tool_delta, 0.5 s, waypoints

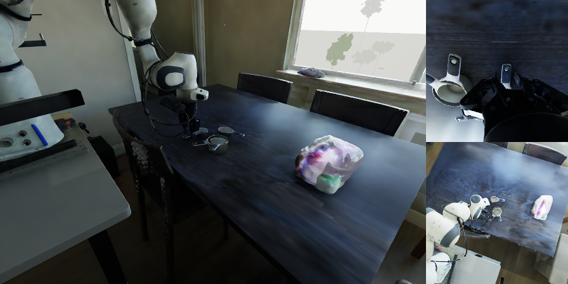R -109 453 851, -1 100 0, -64 0 77, 50. Camera 482, 0 50 86, 100 1 0

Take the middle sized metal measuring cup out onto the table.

R503465437503506470501
